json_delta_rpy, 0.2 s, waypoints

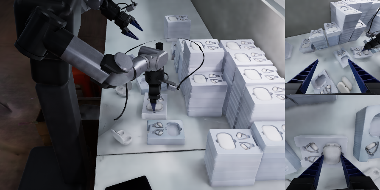R 396 -32 46, 11 -1 -99, -14 -99 -1, 57. L 343 312 269, 79 -23 -57, -28 -96 -1, 103. Camera 266 -1056 935, 5 78 -62, 100 -7 0

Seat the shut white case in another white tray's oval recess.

{"right": {"position": {"x": -0.3, "y": 0.2, "z": -3.1}, "rotation": {"roll": 0.2, "pitch": 2.8, "yaw": -0.3}, "grip": 0.15}}
